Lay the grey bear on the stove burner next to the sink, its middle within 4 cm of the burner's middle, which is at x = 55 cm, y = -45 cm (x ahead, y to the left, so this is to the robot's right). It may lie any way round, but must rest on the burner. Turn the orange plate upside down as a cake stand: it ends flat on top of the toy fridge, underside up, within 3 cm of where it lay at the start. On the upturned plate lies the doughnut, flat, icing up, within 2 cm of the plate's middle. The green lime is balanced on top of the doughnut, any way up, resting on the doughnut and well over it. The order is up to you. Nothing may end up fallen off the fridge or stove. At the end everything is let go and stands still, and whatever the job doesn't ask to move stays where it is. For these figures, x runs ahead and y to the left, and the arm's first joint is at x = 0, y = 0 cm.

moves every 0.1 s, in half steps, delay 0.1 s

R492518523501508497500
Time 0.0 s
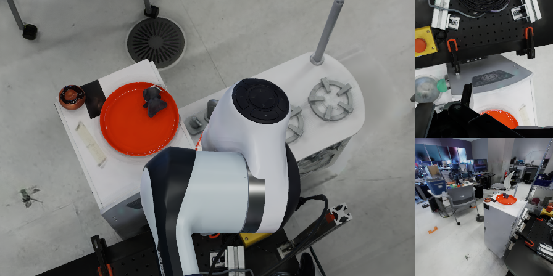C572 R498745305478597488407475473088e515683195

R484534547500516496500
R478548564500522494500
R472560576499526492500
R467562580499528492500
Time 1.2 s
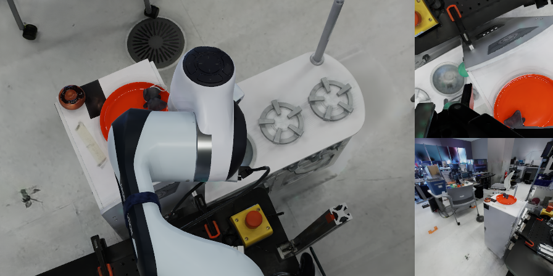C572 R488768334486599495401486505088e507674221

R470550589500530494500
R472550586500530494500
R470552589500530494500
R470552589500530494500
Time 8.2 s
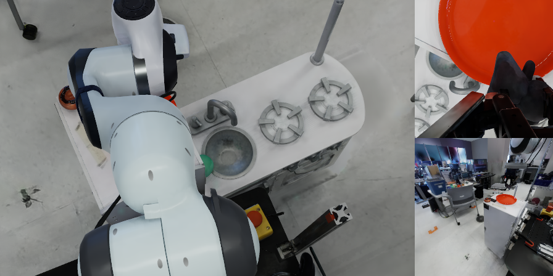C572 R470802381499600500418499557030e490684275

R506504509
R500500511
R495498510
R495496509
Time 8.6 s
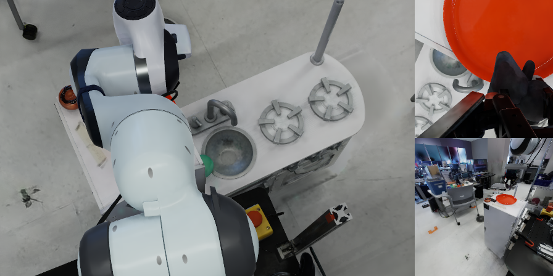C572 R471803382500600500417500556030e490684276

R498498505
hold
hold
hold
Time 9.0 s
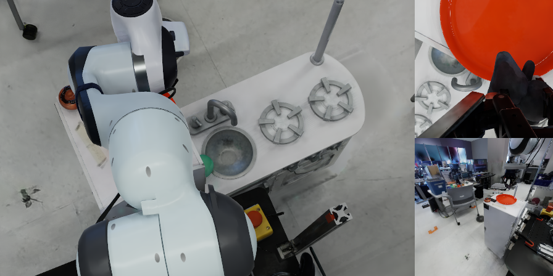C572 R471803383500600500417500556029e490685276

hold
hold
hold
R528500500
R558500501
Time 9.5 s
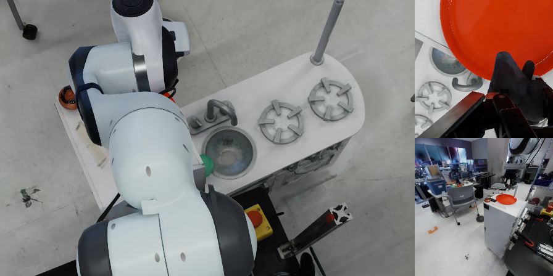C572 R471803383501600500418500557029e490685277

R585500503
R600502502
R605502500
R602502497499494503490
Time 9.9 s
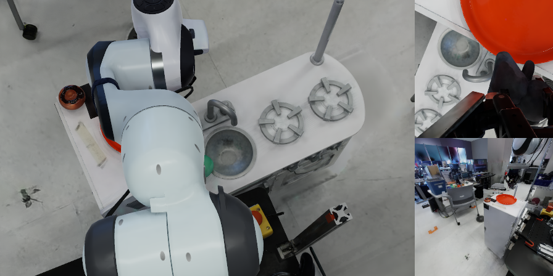C572 R485802385502600500419501559029e492685277

R597504496499494503490
R593506496500494504490
R589508497500494504490
R587514498500494504490
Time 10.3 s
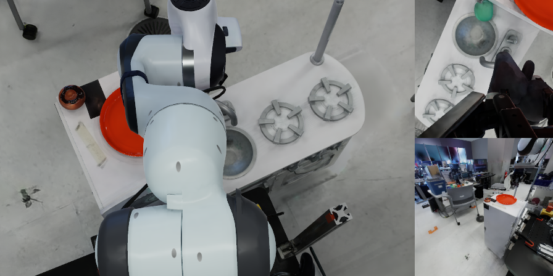C572 R500803385503600500419503559029e496685278

R587520502502494506490
R575522505502494506490
R573532512504494505490
R572540519507494506490
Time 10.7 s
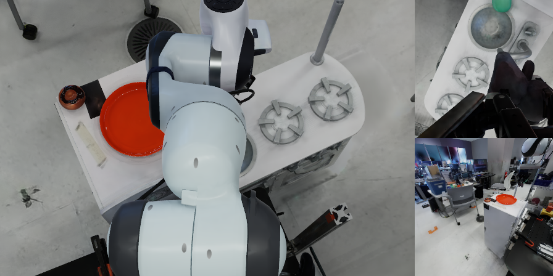C572 R514805384504600498419504559029e499686279

R561542523509494505490
R560552526510494503490
R559562529510494503490
R550558528510496503490
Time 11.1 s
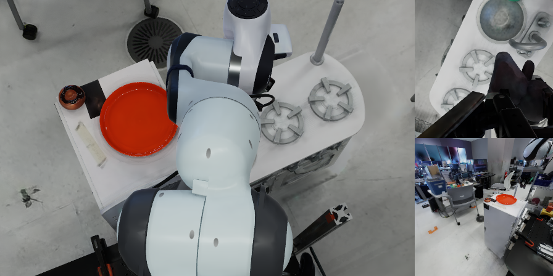C572 R524812385505600500419504558029e501689283

R548568529512496502490
R546574529512496502490
R541576529511496500490
R537582528511496500490
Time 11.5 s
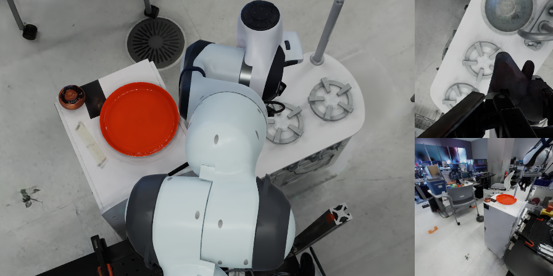C572 R531822387506600502419504558029e503693289

R536588531513496499490
R534592532513494499490
R536594531514496499490
R534596532514496499490
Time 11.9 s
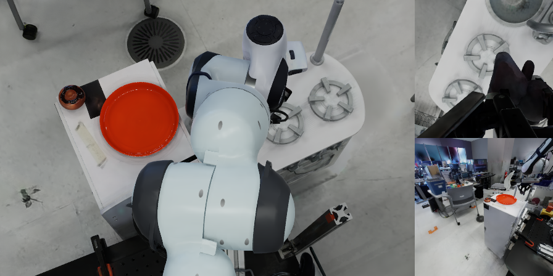C572 R536835390509599506419504558029e504700295

R533596530514496499490
R531596531513496499490
R532596533513496499490
R532596533513496499490
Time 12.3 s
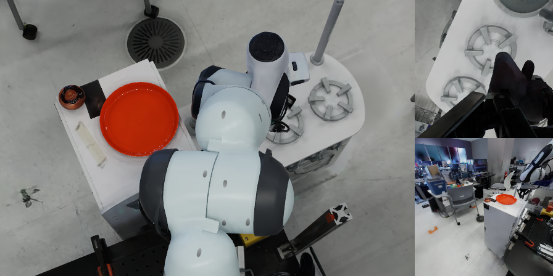C572 R541849392512599509419505558029e505709302

R535596534514496499490
R535598534514496499490
R534598532514496499490
R534598532514496499490
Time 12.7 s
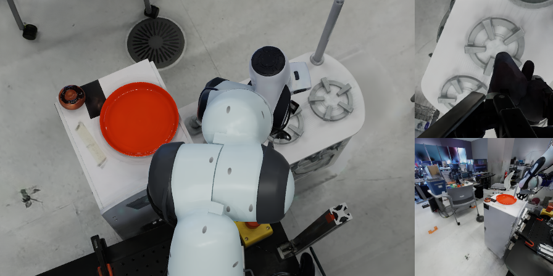C572 R545863394515598513418505557029e507720308

R535598534514498499490
R537598533514498499490
R528570528513498499490
R525570527511498500490
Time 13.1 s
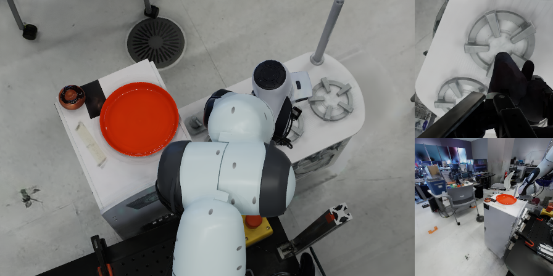C572 R550877397518597516418505557029e509733312

R524574527511498500490
R526584528512498502490
R525596527512498502490
R527604524512498502490
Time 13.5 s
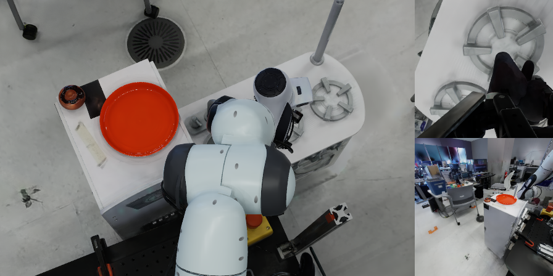C572 R552887399518597518418505557029e511743314

R524600523512498502490
R520576522510498503490
R516564524510498503490
R513552523510500503490
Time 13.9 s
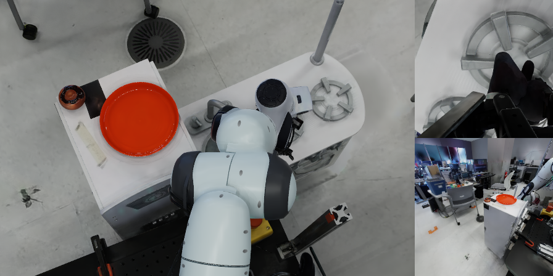C572 R554900399519596519418505557029e513756314

R512546521508500503490
R513542516508500503490
R513538512506500504490
R513532510506502504490
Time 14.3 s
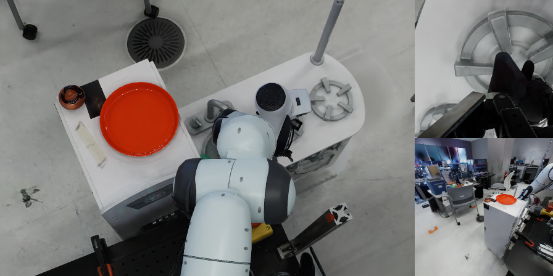C572 R554906401519596520417505556029e513763314

R512528508506502504490
R511526506504502505490
R511524506504502505490
R510524505
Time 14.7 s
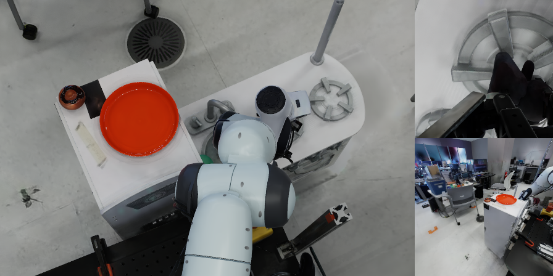C572 R555909402519596521417504556029e514768313

R510518503
R509512501
R509506501
R509504501
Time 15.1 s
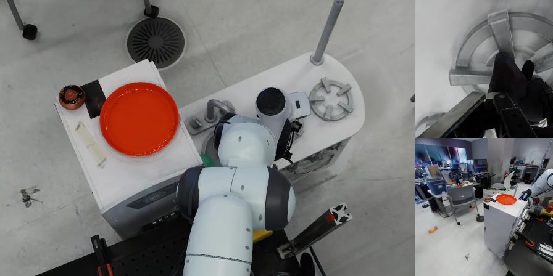C572 R555911402519596522417504556029e514770313

R508502499
R508504499
R506504498
R504502499
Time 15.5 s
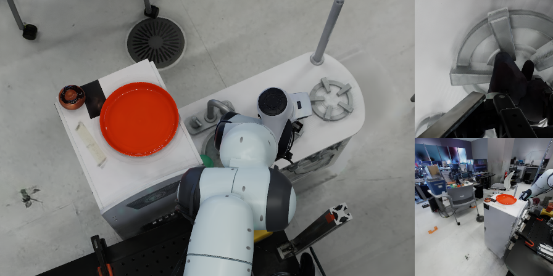C572 R556911402518596522418502557029e515771312

hold
hold
hold
hold
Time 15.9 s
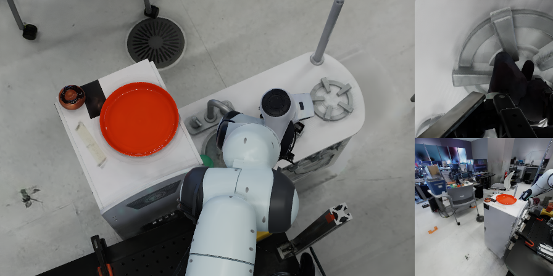C572 R556911402517596522418501557029e516771312

hold
hold
hold
R500498500499500498540
R499498498499500498540
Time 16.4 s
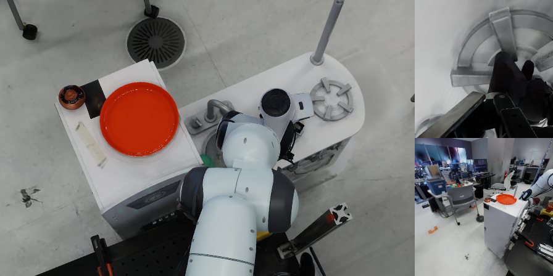C572 R556911402517596522418501557029e516771312

R499498498499500498540
R499498498499500498538
R500498500499500498529
R502498499499500498520
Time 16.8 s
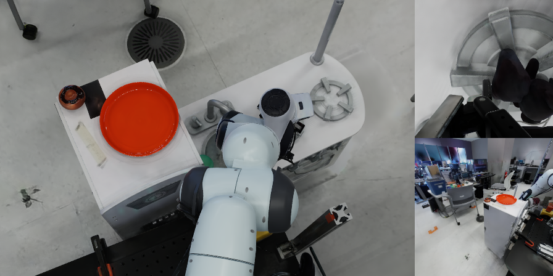C572 R556911402517596522418501557066e516770312

R495454487499500498510
R487408477
R474366467
R461338455
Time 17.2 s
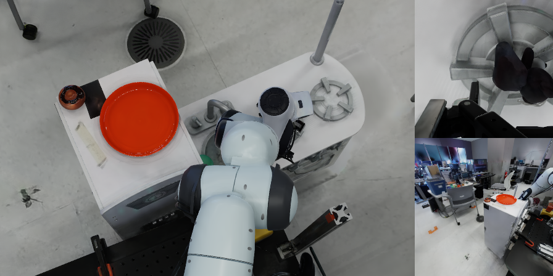C572 R555905403518595524417502556076e514764313

R464370452
R456368442494498502500
R452366439496496500500
R448352439496494500500
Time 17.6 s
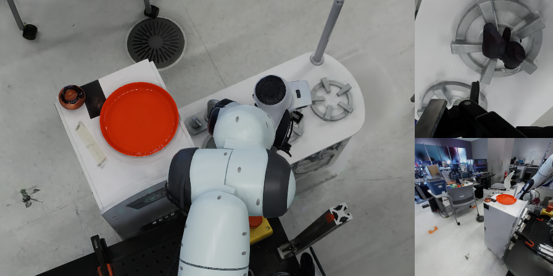C572 R550887401518596523417502556076e510744314

R442340439496494500500
R453376445
R452374444
R451372440496496500500
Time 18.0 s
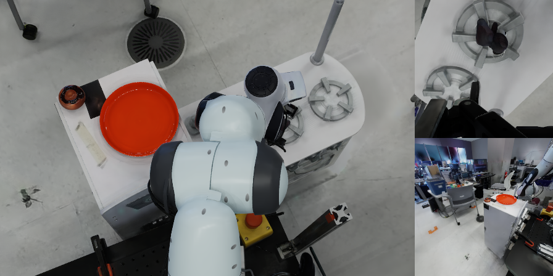C572 R544868399518595523416503554076e504725310

R447358441494496500500
R438344441494496500500
R436336441494496502500
R451378446
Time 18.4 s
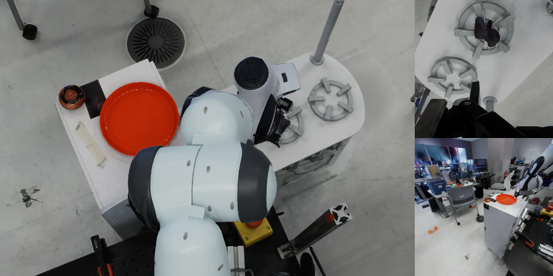C572 R538848395519595523415505552076e498710303

R453380445496498501500
R452382444496498500500
R445372447495496498500
R427370445495492498500
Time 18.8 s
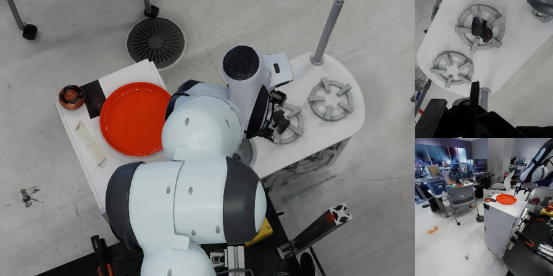C572 R531832391519596522413506550076e493697292

R418374444493488498500
R409392439492484497494
R405406439492482497494
R406428440491480495491
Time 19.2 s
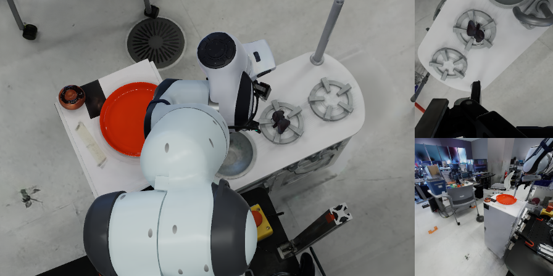C572 R519815387520596520410509542070e490687280

R407446444493478494495
R422460453493480494500
R422472455493480492493
R423478457493478492493
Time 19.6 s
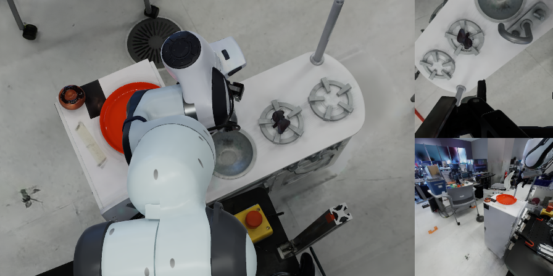C572 R505809381520596518406514531063e489682272

R420482461494476490500
R416488460494474490493
R412492462494474490493
R408494463492474490495
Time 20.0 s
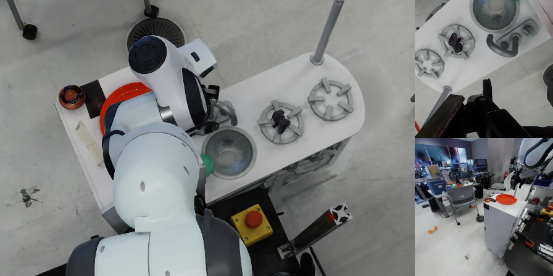C572 R492809376522596517403519517051e487681269

R433492471495480493500
R433492472495480493492
R431492473496478491492
R421492469494474490495
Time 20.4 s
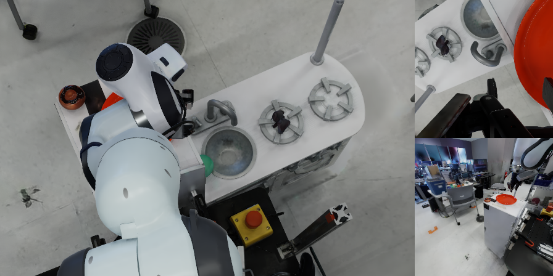C572 R480810372523596515403523505043e484681267

R435490476496478491500
R433490477496478491493
R430490480496476491493
R421490479494472490495
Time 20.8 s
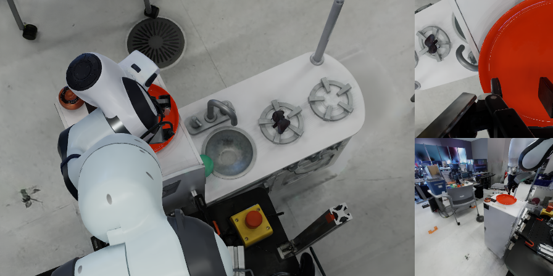C572 R469811368525596514404526494035e482681266

R437488486496476491500
R434490490496474489492
R432494490495472487492
R425496491495470487495
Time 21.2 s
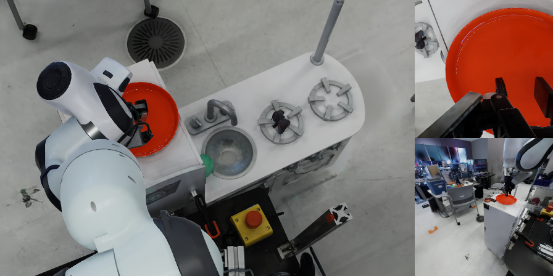C572 R458811363526596514406528482027e479681265

R437498497496474489500
R444500500497478488493
R454500503497480488493
R459500505498480490495
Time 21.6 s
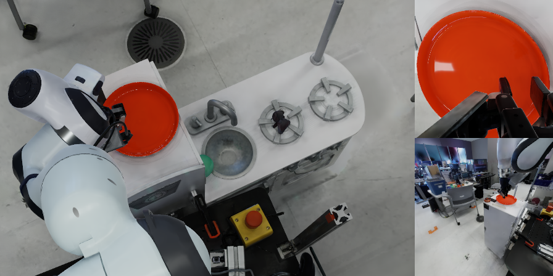C572 R448812360528595513409530471020e476682265

R462498506498482490500
R469498508499484492500
R474496510499488492500
R478496511502488493500
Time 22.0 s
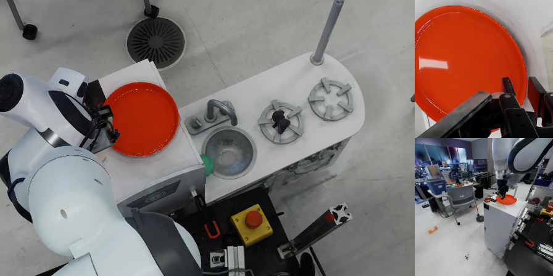C572 R443812359529595513412532465020e474683265

R478496511502490493500
R480496508502490493500
R480496508500490494500
R483496511502490493500
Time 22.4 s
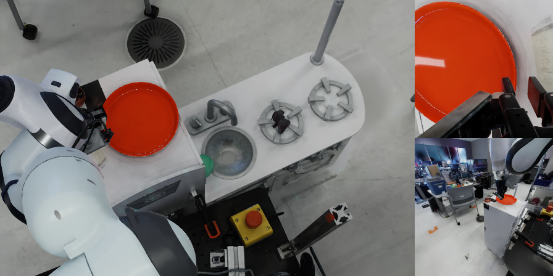C572 R440812358530595513413532462020e472683266

R490496513502492495500
R494496513502494495500
R497494514502494495500
R497494514502494495500
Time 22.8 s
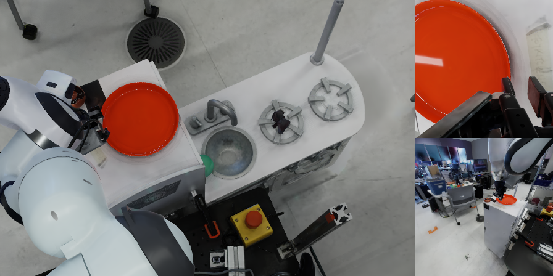C572 R439813358530595513414533461020e472684266

R497494514502494495500
R498496512
R499498509
R500500506
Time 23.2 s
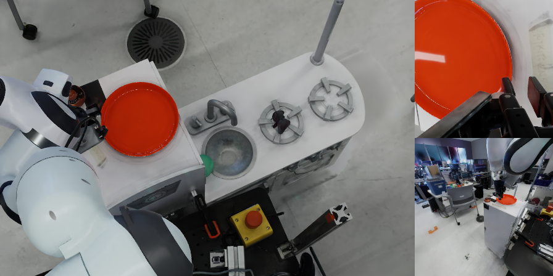C572 R439812359531594515416535459020e471684266

hold
hold
hold
hold
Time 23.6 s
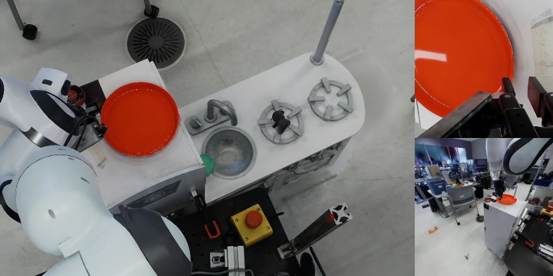C572 R439812360532594515416535459020e471684267

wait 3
R506520500
R512542504
R517560506
R519570510
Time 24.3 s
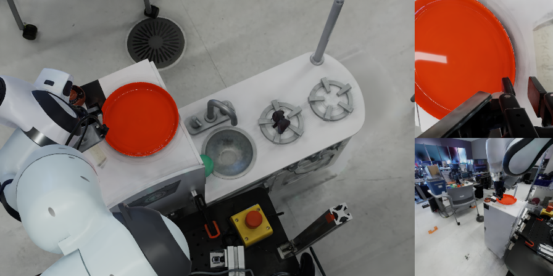C572 R440815360533593514416536459020e470686268

R514564509
R512554508
R507538506504500505500
R503524503504500505500
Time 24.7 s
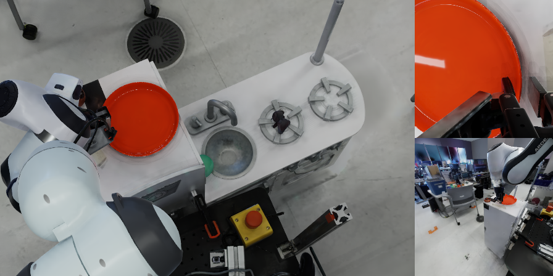C572 R443823361533593513416536459020e468688271

R501514502504500505500
R500508500504500505500
R498504501504500505500
R500504500504500505500
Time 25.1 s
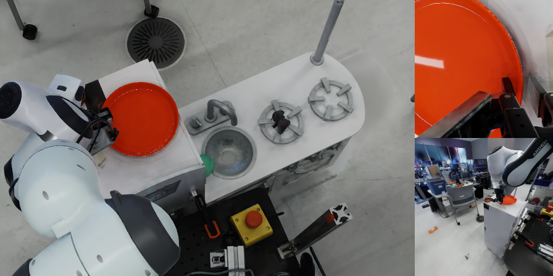C572 R443824362533593514416536458020e467689272

R500504500504500505494
R500504500504500505494
R501504497501502504495
R502502495
R503500497501502502486
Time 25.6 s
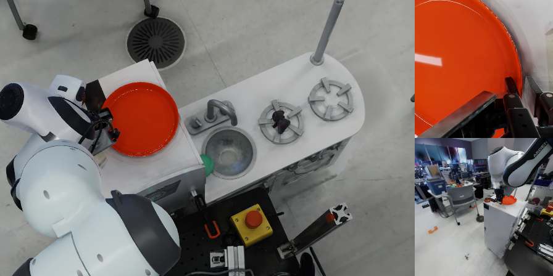C572 R443825362532594515416535458013e467689272

R501498497501502502487
R501498497501502502490
R500498496
R500498496
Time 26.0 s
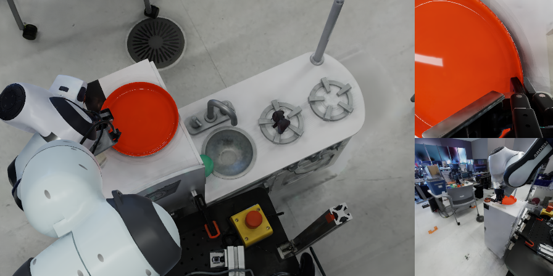C572 R443825362531594515416535459004e468689272

R500498496
R498480494497502508496
R498460494492502514496
R497434493486500529496
R497414493479498540496
R500404494475496546497
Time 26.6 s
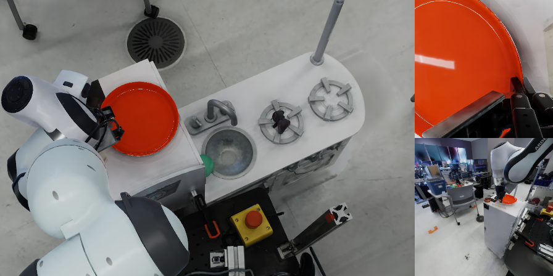C572 R442820362521597511411524460004e473686270

R504400494476494548496
R505406490474492549497
R501414487474492549496
R495440487479490534497
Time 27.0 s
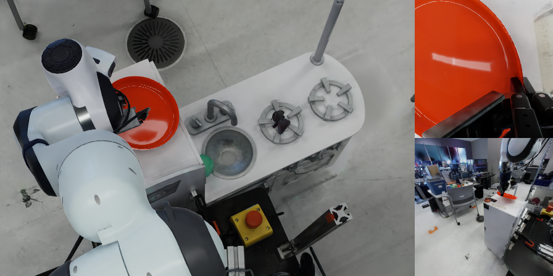C572 R445807363497600500408497461004e482681267

R489464489487490520497
R479482491491490510497
R474490493494490507497
R476492494494492507497
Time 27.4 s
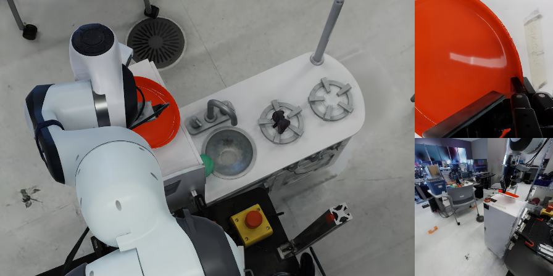C572 R446803362490599497409490460004e486680266

R481492497493492505497
R487492501495494504497
R493494505
R496498506
